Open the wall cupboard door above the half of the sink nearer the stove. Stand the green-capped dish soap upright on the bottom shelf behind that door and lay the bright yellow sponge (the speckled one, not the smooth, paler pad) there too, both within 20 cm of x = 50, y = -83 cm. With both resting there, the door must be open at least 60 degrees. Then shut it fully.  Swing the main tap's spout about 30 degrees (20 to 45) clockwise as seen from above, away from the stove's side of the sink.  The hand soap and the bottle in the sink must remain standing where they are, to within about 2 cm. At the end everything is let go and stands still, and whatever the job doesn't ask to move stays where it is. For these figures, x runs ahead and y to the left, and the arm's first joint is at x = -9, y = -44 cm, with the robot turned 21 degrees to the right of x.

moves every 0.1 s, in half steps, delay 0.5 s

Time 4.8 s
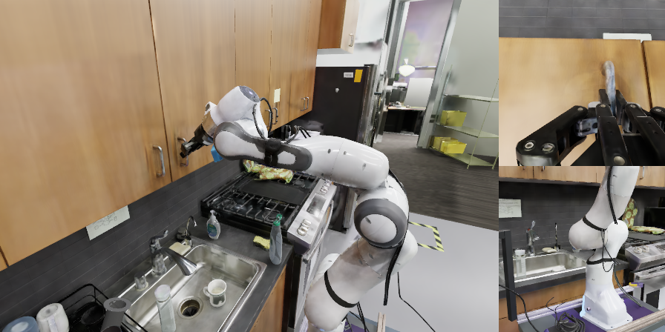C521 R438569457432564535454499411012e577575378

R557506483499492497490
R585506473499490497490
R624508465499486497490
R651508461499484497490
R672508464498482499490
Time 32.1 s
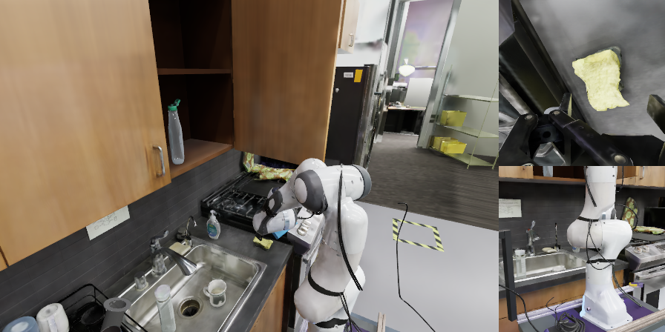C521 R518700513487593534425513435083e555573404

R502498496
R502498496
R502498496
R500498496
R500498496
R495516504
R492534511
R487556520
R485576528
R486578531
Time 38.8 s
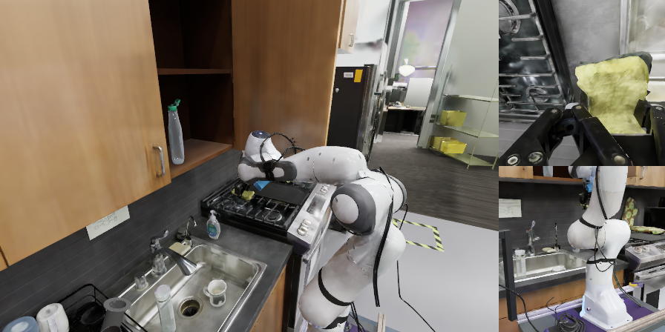C521 R488627502478592532444515419051e571573384

R425358525502476505490
R417384544506492515490
R411402559509502521490
R417434562508510523490
R423454558507516524490
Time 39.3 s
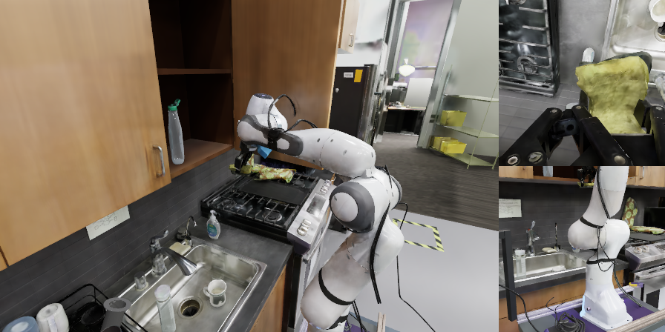C521 R486594498473593526461514409051e569572387

R434474546506512519490
R444484531504506514490
R455490521501502510490
R456492517501500510490
R457492516502498508490
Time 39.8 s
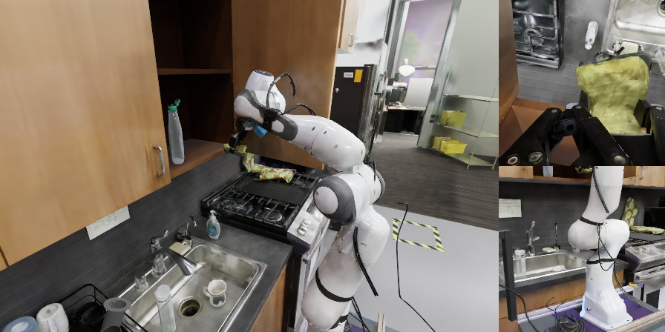C521 R479577504466589531457515411051e563572393

R457494516502498508490
R466498513
R475500509
R486498504
R496496500
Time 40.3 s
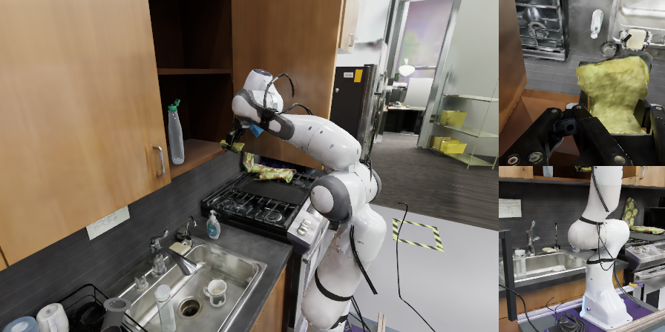C521 R476576506463587533454514412051e561572395

R503496499
R506498497
R506500497
R505502496
R503502495
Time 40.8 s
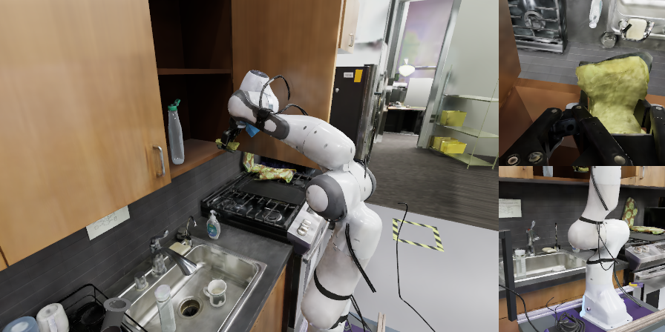C521 R471576508461586534454513412051e558572396

R503502495
R503502495
R503502495
R503502495
R483506507
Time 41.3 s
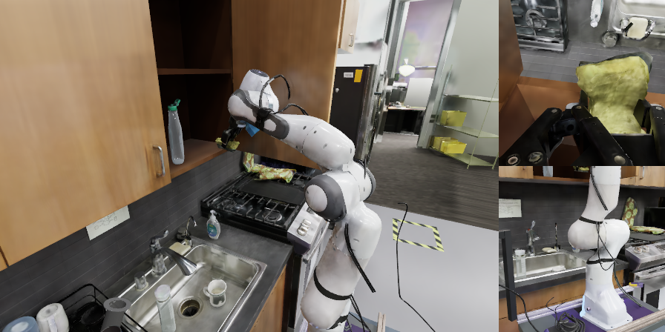C521 R472575508461585534454514412051e557572397

R461508518
R434510535
R409510551
R392508565
R384506571
R386502572
R390500568
R410500556
R427502547
R445510538
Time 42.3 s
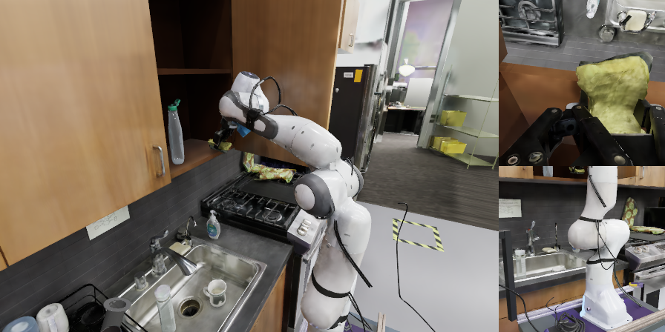C521 R459578513460586532455513411051e549574404

R457518529
R469522520
R477526513
R482516508
R485508506
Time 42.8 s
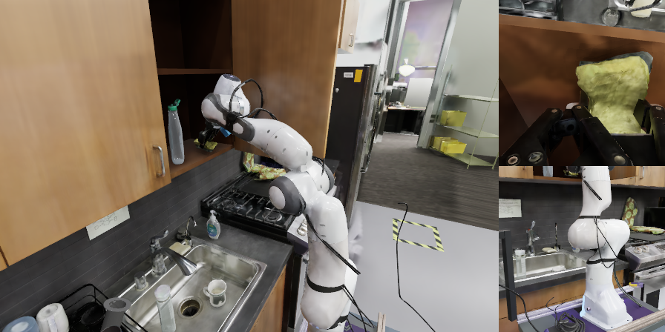C521 R444580522460586533456513411051e536579415

R486506504499504502524
R486504504499504502524
R486504504499502502524
R486504504500502500517
R488504505502502501508
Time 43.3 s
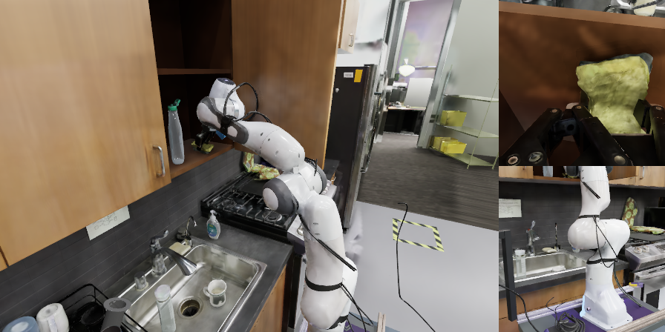C521 R441583524461586533455513411051e532582418

R491500504
R494498503
hold
hold
hold
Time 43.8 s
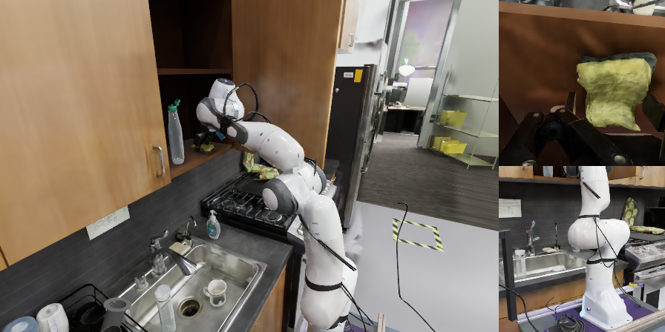C521 R440584524461586532455513412075e532582418

hold
hold
R520484493
R537468486
R564454466498500499500
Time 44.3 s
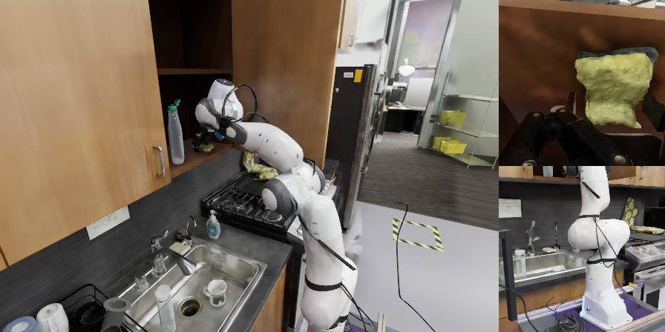C521 R439584524460586533454513412075e532582418

R589444448497500501500
R615448421493500505500
R634460400488498509500
R647474380484496512500
R654484367485496515500
R653490356486494517495
R649494351490494519495
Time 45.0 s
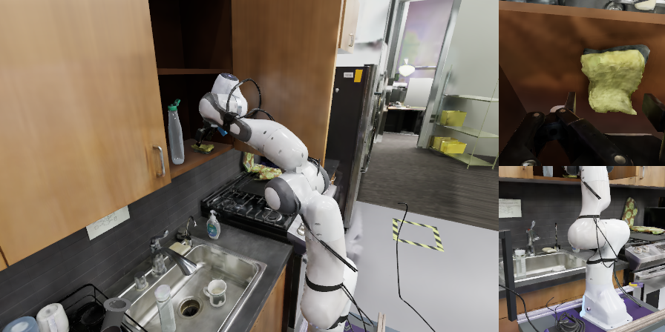C521 R446574521458584535453513413075e538579413

R645494349495496522485
R643494350500498525489
R637494351506500526478
R632496353508500527484
R630496357511502526480e648582357
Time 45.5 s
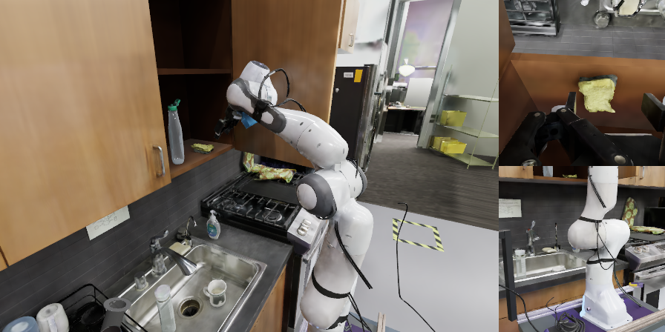C521 R471564504451581532451505413070e559573396

R630496366512502525489
R635496382513500523480
R640496396513498523489
R648498416511496522482
R654498429512494520491
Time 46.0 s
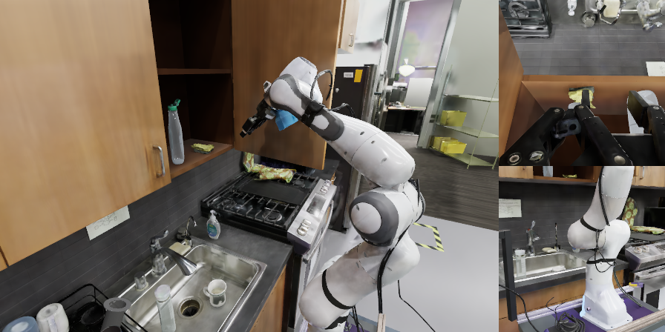C521 R497556481440572535450500413045e584578373

R658500443512488516484
R658500451513484514492
R641502463512484511488
R624500469511484508494
R586500476509484505494
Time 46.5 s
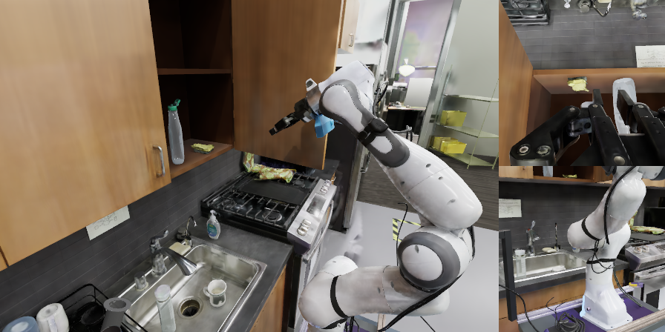C521 R523549464429558540449497414016e603593356

R560500482506486501500
R529504488505488498500
R511508492505490496500
R503510495504492493500
R501512494504492493500
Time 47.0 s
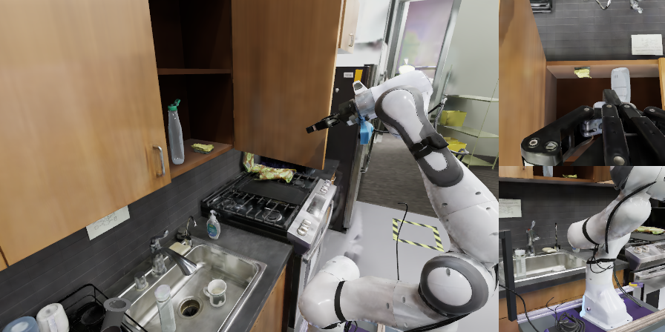C521 R551546458421547540453497412002e612604352

R503512495504494493500
R503510495503494495500
R504506497
R503502499
hold
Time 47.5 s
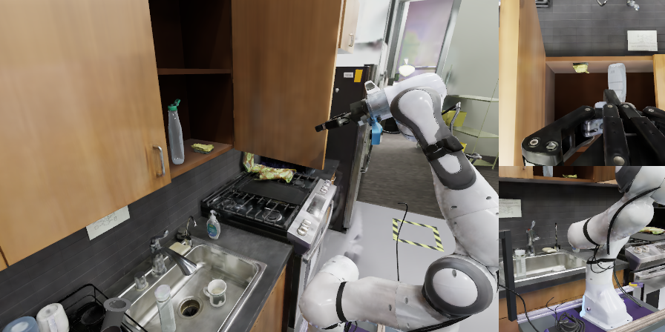C521 R554546457420545539455497411000e615606352

hold
hold
hold
hold
R521498507500496500500
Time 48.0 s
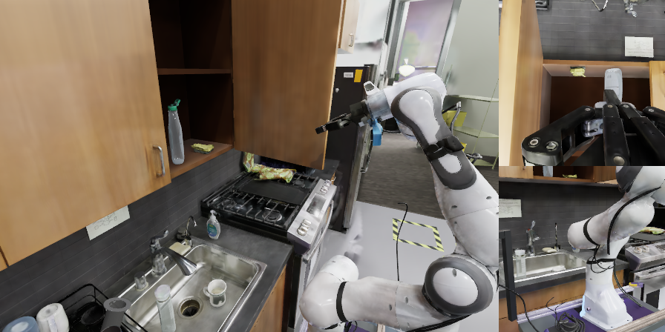C521 R554547456420547537458499409000e615606353

R544496515501490503500
R588492531502478505500
R618486546502470508500
R632480567502460508500
R631474582502456508500
R604470602502456505500
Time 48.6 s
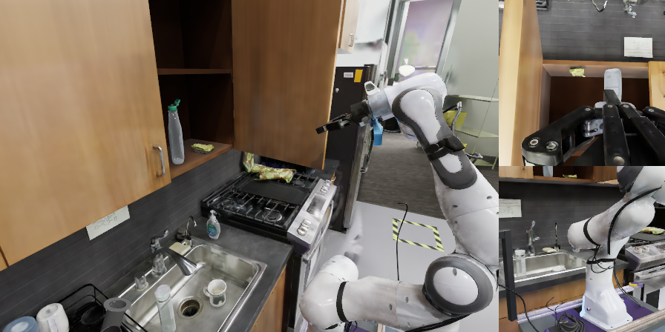C521 R557547456419547536459500409000e617606356

R578466617502458501500
R534462623502464496500
R501460621505470496500
R460456608506484494500
R437456591507494495500
